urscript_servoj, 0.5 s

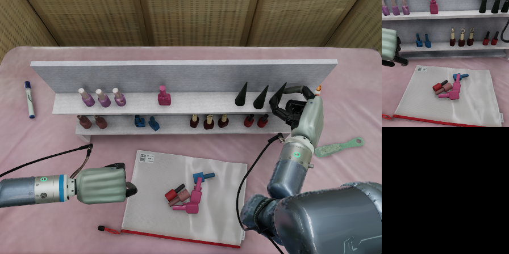R joints 109 -77 -26 -106 42 74 52, 532 -226 270, 82 57 -1, 57 -82 -3, 24, tips -27 96 111, -47 121 134, -43 80 86, -55 81 70, -70 83 57. L joints -62 -71 21 -69 121 77 11, 345 156 130, 14 -11 -98, -9 -99 10, 25, tips 5 93 118, 22 119 139, 25 80 89, 38 82 73, 54 83 61. Camera 222 -27 857, 36 1 -93, 2 -100 0
servoj([1.9069, -1.3482, -0.4468, -1.8491, 0.7297, 1.2899, 0.9027]) # right
rq_move(195) # right
set_thumb([-0.027, 0.096, 0.111]) # right
set_index([-0.047, 0.121, 0.134]) # right
set_middle([-0.043, 0.080, 0.086]) # right
set_ring([-0.055, 0.081, 0.070]) # right
set_little([-0.070, 0.083, 0.057]) # right
servoj([-1.0825, -1.2369, 0.3671, -1.2069, 2.1181, 1.3418, 0.1909]) # left
rq_move(191) # left
set_thumb([0.005, 0.093, 0.118]) # left
set_index([0.022, 0.119, 0.139]) # left
set_middle([0.025, 0.080, 0.089]) # left
set_ring([0.038, 0.082, 0.073]) # left
set_little([0.054, 0.083, 0.061]) # left

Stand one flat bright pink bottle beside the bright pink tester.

servoj([1.7336, -1.4623, -0.6763, -1.9739, 0.3174, 1.6087, 1.0756]) # right
rq_move(176) # right
set_index([-0.047, 0.121, 0.133]) # right
servoj([-1.4819, -1.4208, 0.3201, -1.2335, 1.9657, 0.9237, 0.0199]) # left
rq_move(202) # left
set_index([0.022, 0.120, 0.139]) # left
